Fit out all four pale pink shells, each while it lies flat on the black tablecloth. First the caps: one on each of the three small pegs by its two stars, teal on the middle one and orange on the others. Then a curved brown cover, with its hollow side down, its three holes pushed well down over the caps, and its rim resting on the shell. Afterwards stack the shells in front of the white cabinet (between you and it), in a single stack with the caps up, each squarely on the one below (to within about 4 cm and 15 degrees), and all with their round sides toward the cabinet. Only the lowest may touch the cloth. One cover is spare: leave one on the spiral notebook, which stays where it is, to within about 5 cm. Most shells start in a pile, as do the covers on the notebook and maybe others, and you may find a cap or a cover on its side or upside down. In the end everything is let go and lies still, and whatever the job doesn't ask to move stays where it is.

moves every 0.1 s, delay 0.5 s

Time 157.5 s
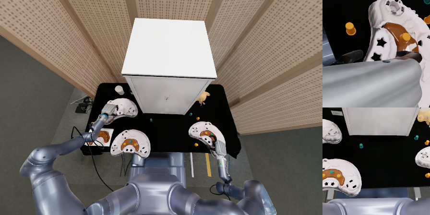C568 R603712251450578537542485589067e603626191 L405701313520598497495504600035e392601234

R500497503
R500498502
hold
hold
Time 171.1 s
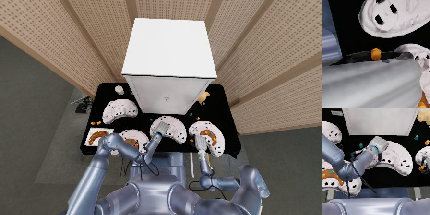C568 R567710254467594507521500598017e602624206 L510703273517597485538508592072e444613249

R475495514500494501490 L464497516500495500500
R484497508500497500490 L478499509
R484497508500497501490 L478499509499497499500
R481498510499496501490 L473499510499497499500
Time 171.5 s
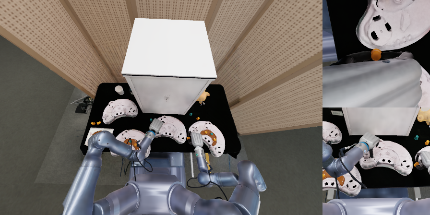C568 R560708259468594505514499599017e600623211 L499701278519597485533508594072e436610250

R477496512500494501490 L464498515500496500500
R484498507500496501490 L479499508
R485500507499497500490 L478500508500497500500
R483501509499496500490 L472500510500496500500
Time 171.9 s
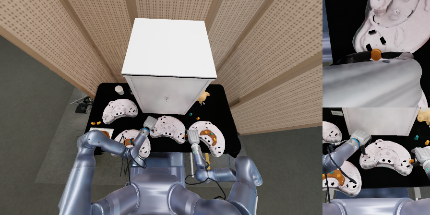C568 R553707263467594503508499600017e598623216 L488700283521597485528509596072e427606250

R479499511500495501490 L463500514500495500500
R487500507500496500490 L477500509
R488500506500497500490 L477500509500498501500
R487501507500496500490 L473500511500497500500
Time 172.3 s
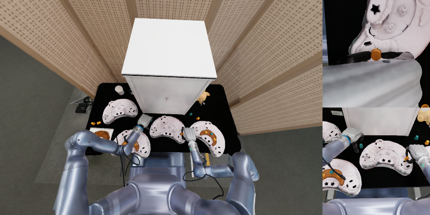C568 R547706267467594501502500600017e595622220 L477700287522596485524509597073e419603249

R483501508500495501490 L463500515501495500500
R489501505 L477501508500497500500
R491502504500498500490 L477501508500497501500
R491503504499497500490 L472501510500496500500
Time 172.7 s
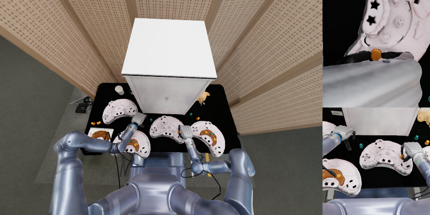C568 R541706271467594499497500600017e593622224 L466700291523596486519510598073e412601247

R489503504499496501490 L463501514501495500500
R494502503 L477502508
R496501503 L477502508500497501500
R494501503501498500490 L472503510500496500500
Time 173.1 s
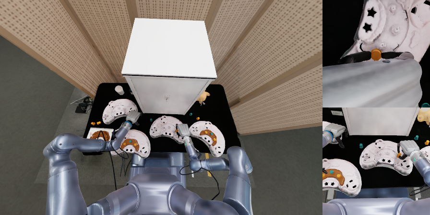C568 R536706274467594497492500600017e591622227 L455700296524596487514510599073e407599245

R492502503 L464502514501495501500
R494502501500498500490 L477502508
R496502500 L478502508501497501500
R498501500 L472503510501496500500
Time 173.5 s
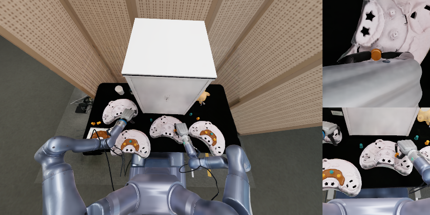C568 R534707275467594495489501599017e589621228 L444700300524596489508509599073e402598242

R498501500 L465504512501494500500
R498501499 L478503507501497501500
R498501499 L479504507501497501500
R498501499 L474506510501495501500
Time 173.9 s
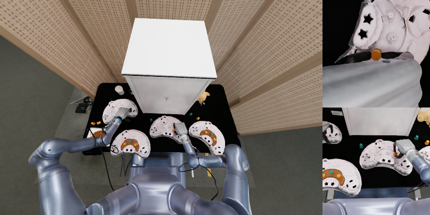C568 R532708276467594495486500599017e588622229 L433701304524597491503508600073e399599240

R498501499 L469506511502494502500
L480505506501496500500
R499501500 L484507504501496500500
L486507505502496501500
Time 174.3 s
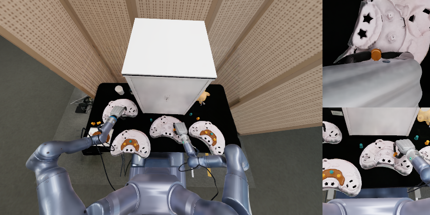C568 R532708276467594495486500599017e588622229 L422702309524597494497507600073e396600238

L488507504502496501500
L490505504501497501500
L491504503501497501500
L493504502
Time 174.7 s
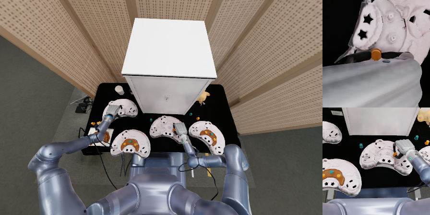C568 R532708276467594495486500599017e588622229 L412704313523597498489504599073e395603236

R500501500 L494504501501498500500
L495503501
L497505500
L498506501501499500500
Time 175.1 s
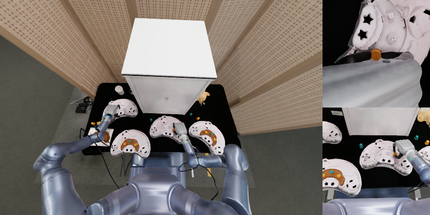C568 R532709276467594495486500599017e588622229 L407706314521598502484502599073e395607236

L500506499
L501502499
hold
hold
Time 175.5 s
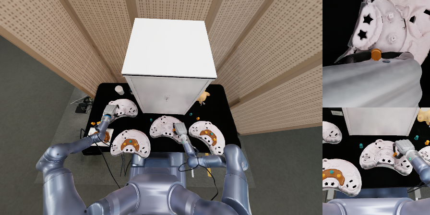C568 R532709276467594495486500599017e588622229 L405707315521598503482500598073e396609235

hold
R500503500 L500504501
R500506501500499500490 L500508501
R501505500 L501507499
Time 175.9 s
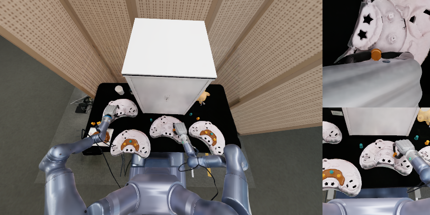C568 R532709276467594495486500599017e588622229 L405709315521598504482500598073e396611235

R501504500 L501507499
R500505499 L500507500
R500504499 L501506499
R501502499 L501507499
L500508499
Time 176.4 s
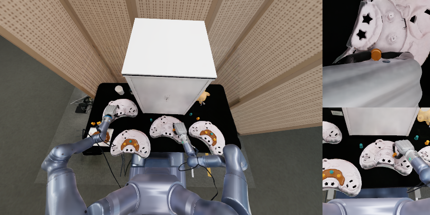C568 R531710276467594495485500599017e587623229 L405710316521598504481500598073e397612235

L500507498
L500503498
hold
hold
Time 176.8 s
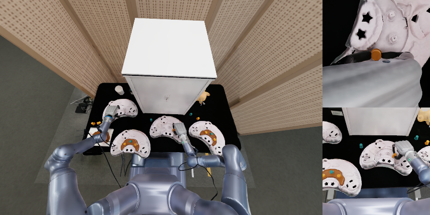C568 R531711276467594495485500599017e587624229 L405712316521598504481499598073e398614235

hold
hold
R500503501 L500501500499500500460
R500505502 L500500500499500500460
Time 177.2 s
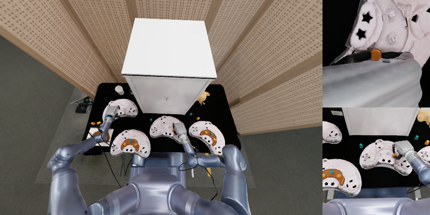C568 R531711276467594495485500599017e587624229 L405714316521598504481500598073e398616234

R499503501 L500500500500500500460
L501500500500500500460
L501500500500500500460
hold
L501494500
L501488500
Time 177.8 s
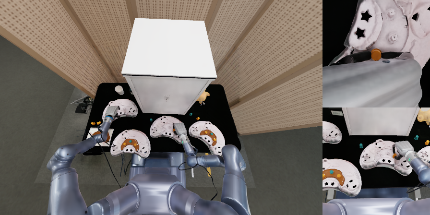C568 R532713277467594495485500599017e587624228 L404714315521598504481500598062e398615234

L501487503503496501490
L502488504507492501490
L511490502508488499490
L515490501508485500490
L520490502506483499490
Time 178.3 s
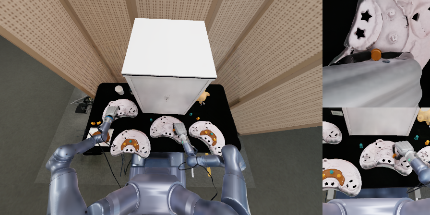C568 R532713277467594495485500599017e586625228 L405713314521598503482501598062e398615235

L522491501505482498490
L524494501502482498490
L525497500500483498490
L517497502500490498490
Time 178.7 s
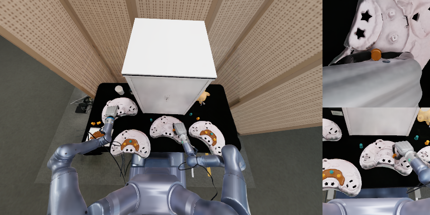C568 R532713277467594495485500599017e586625228 L407709315517598513470493595062e400615236

L513500501498492498490
L510500501497490498490
L516501501497492497490
L510501501498494498490
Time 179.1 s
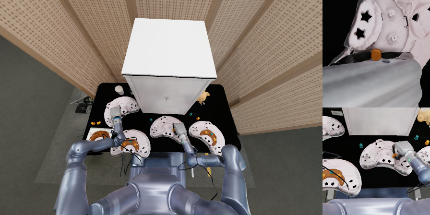C568 R532713277467594495485500599017e586625228 L415707315514597521447489584062e410620240

L507502502498495499490
L506503502497496499490
L506503501497497498490
L502504502
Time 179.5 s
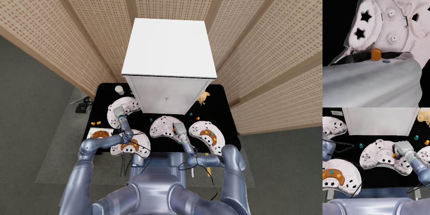C568 R532713277467594495485500599017e586625229 L421707315514597519436494577062e418622242

L500505502
L500506502
L501503502
hold
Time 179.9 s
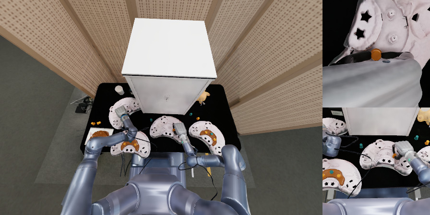C568 R532713277467594495485500599017e586625229 L424708315514598516431498572062e423623243

hold
hold
hold
hold
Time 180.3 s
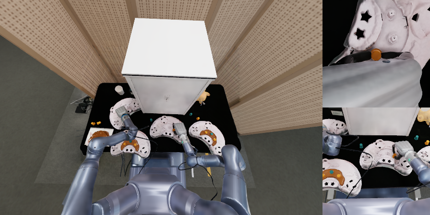C568 R532713277467594495485500599017e586625229 L424710315515598515430500572062e425624243

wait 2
R500500500500500500527 L500504499499499499490
R500500500500500500527 L499508497
R500491500500500500515 L500509497
R500481500 L499509498
R503484502 L499505499
R505492501 L499503499
R518494505500503501500
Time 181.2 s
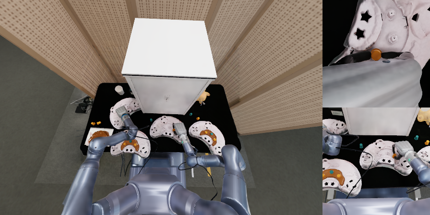C568 R532713277467594495485500599025e587624229 L424711316515598515430500571062e426624243

R530492511501506501500
R536495516502507499500
R532498518501507500500
R533500518501507500500
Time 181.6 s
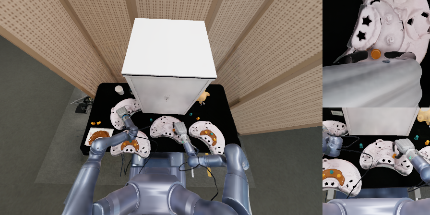C568 R531707277466594495485500599032e588621229 L424714315516598515430500571062e427626242

R522500511500504499500
R520502512500504499500
R524503518500506500500
R531503523500508500500
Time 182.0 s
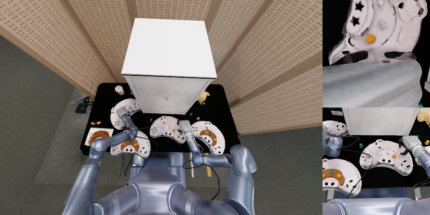C568 R542705282465594499493498600032e592617228 L424714315516598515430500571062e427626242

R529504523500509500500
R528505524500509499500 Le502496503
R526506525499508500500 Le503495503
R514504514499505500500
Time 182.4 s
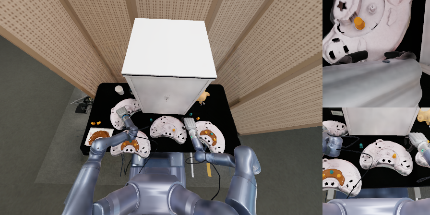C568 R551705288464593503500497600032e594615228 L424714315515598515430500571062e427626242

R513504515499506500500
R516508521499508500500
R520507524499509500500
R512506515499506500500
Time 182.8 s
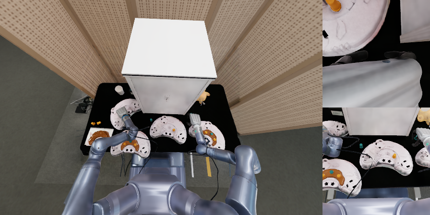C568 R563707298465594507513497599032e594614228 L424714315515598515430500571062e427626242

R508506512499505500500
R507508512499505500500
R507508511499505500500
R505507508498504500500
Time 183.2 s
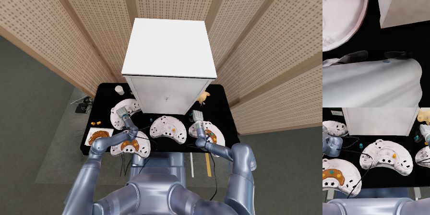C568 R570709306467594510523498597032e591615231 L424714315515598515430500571062e427625243

R504505507499504500500
R503504506499503500500
R503504505499502500500
R502505504
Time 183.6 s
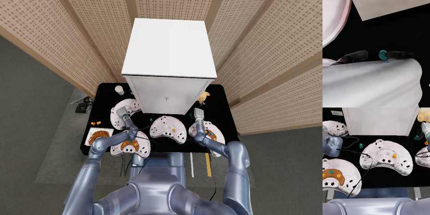C568 R574711312468594512530499595032e587618233 L424714315515598515430500571062e428625243

R501507502499502500500
R499507500
R499504500
hold
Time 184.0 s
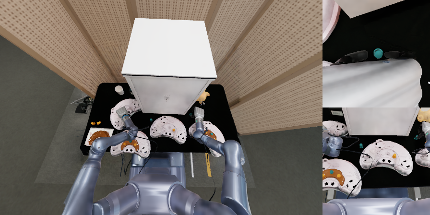C568 R576713315468594512535500594033e584619234 L424714315515598515430500571062e428625243

hold
hold
hold
R500504499 L500499500500500500514
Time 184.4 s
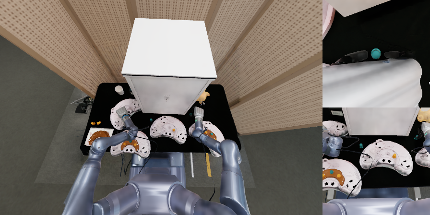C568 R576715316469594512537500593033e582621235 L424714315515598515430500571062e428625243

R500507499 L500499500500500500512
R499509499 L500499500500500500508
R500510499
R501510499
R501510498
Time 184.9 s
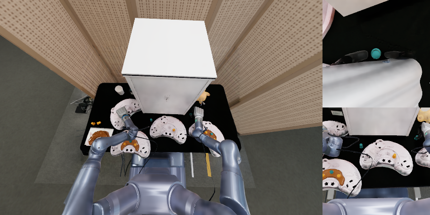C568 R576716316469594512537500593033e581622235 L424714315516598515430501571062e428625243

R501507498 L500490500
R501503498 L500479500
R502501499 L494479500499501503500
R502501499 L491485498497502505500
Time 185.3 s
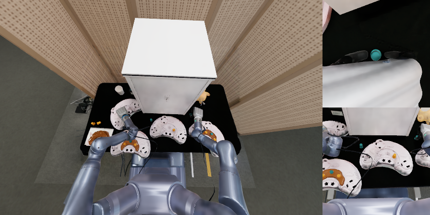C568 R576719316468594512537500593033e579624234 L424714315515598515430500571063e427624243

R502501499 L481488493494504507500
R501501499 L471488491492505509500
L473492493494503508500
L474496492495503507500
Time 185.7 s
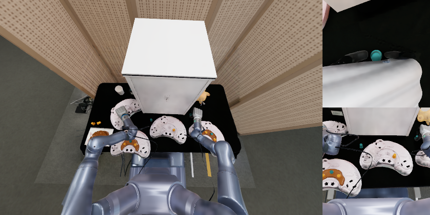C568 R576721316468594512537501593033e578626234 L424709315515598514430500572063e424621244

L470499488493504508500
L465498489493504508500
L467501489493504508500
L466503488492504508500
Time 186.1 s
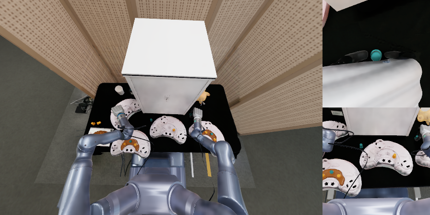C568 R576721316469594512537501593033e578626234 L416703313504600505435499576063e419615246

L465504488492504508500
L465505488492504508500
L466506488492505508500
L465506489493505508500
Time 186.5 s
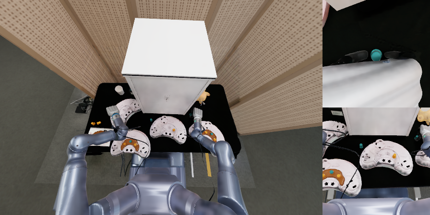C568 R576721316469594512537501593033e578626234 L404702309493600496440499580063e413611245

L464508488492504508500
L465510488491504508500
L469510489492504508500
L470511489492505508500
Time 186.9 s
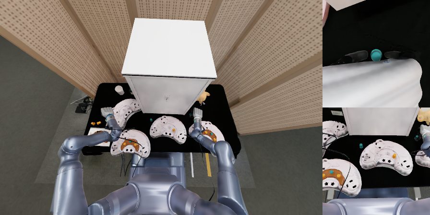C568 R576721316469594512537501593033e578626234 L390703305480597486445501584063e408609244

L473513489492505507500
L476512489493504507500
L486508493495503504500
L491509494495503503500
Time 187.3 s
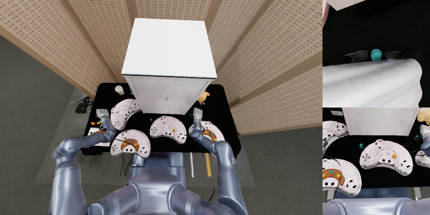C568 R576721316469594512537501593033e578626234 L376706301467592477451504587063e405610242

L489509495494503504500
L490510494495502504500
L493508495496502503500
L494507495496502503500
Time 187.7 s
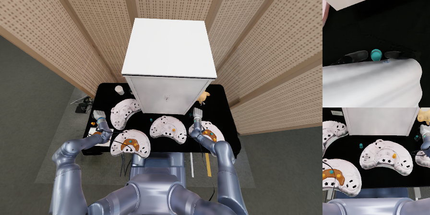C568 R576721316469594512537501593033e578626234 L365710297456585471455508589063e404613240

L494506496497502502500
L496506496
L498506497498501501500
L499508497497501502500
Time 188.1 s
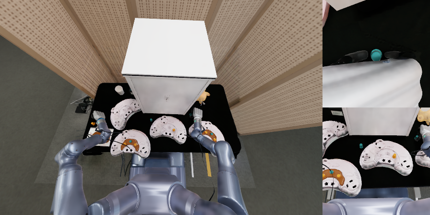C568 R576721316469594512537501593033e578626234 L361712296450580467458511590063e405616239

L500509497497501501500
L500506497
L499502497
L499501498
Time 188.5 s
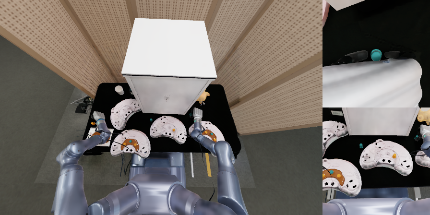C568 R576721316469594512537501593033e578626234 L359714296447578466460512591063e406618239

hold
hold
hold
hold
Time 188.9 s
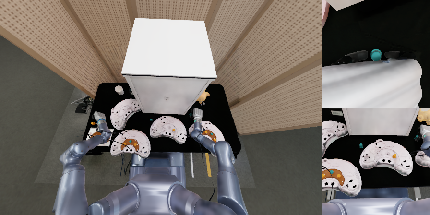C568 R576721316469594512537501593033e578626234 L359716295445576465461514591063e407619238

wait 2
R500500500501500501464 L500502499500499500468
R500500500501500501464 L501503499500499500468
R501500500500500500489 L503505499500500500488
R500499500500500500489 L503505499
R500499500500500500489 L502507499
L501509500
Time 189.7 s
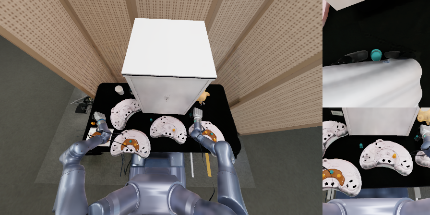C568 R576721316468594512537500593024e578626234 L359716295445576465461514591057e407620238

R500492500 L502511499
R500485499 L502511499
R497482489501497500490 L503511499
R493482479502495500490 L503511499
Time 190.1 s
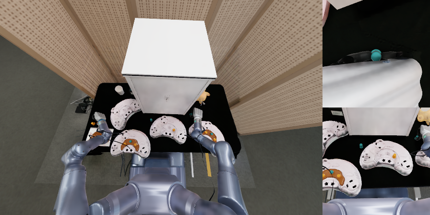C568 R576721315468594512537500593016e578626233 L359717295445576464460514591035e408621238

R488486473501493500490 L503507499
R484488473502492500490 L502503499
R483489473502492500490
R480491475501491500490
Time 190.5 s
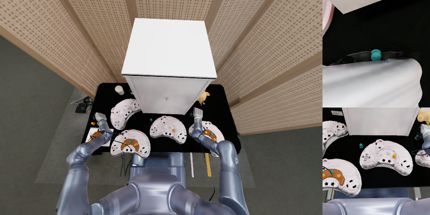C568 R575718314468594512536501593016e581623234 L358720295445576465460514591035e410625236

R477490478501490500490
R476491479500491500490
R474492482500491500490
R472492484501490500490
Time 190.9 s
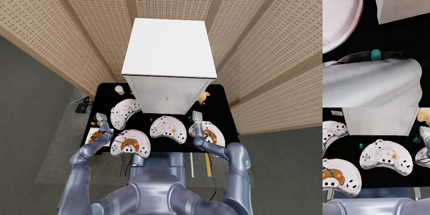C568 R569712303466594510525499597016e589618231 L359722295445576464460514591035e411628235

R471492485501489500490
R469493488500489500490
R467493490500489500490
R467494491500489500490
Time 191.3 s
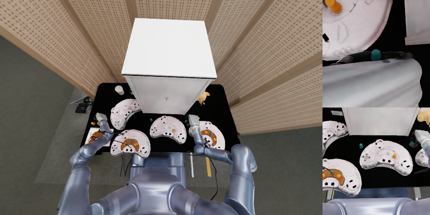C568 R559709294465593506512499599016e592616229 L359722295445576464461514591035e411628235

R466496492500489499490
R465498493500489499490
R468499493499490500490
R478500495499493500490
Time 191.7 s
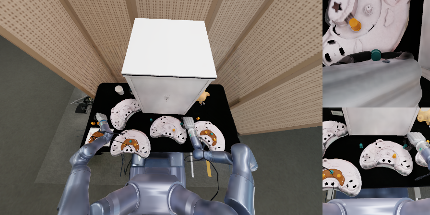C568 R546706288464593500497499600016e591615230 L359722295445576464461514591035e411628235

R482502497500494500490
R484505498500494500490
R486505499500495500490
R489503499500496500490
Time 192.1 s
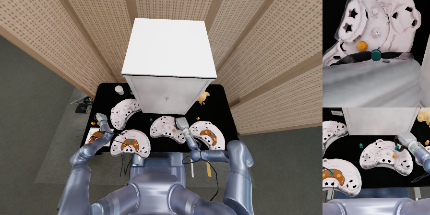C568 R533705285466594495482499598016e588615234 L359722295445576464461514591035e411628235

R490502499500496500490
R491502499500497499490
R494504500
R496506500
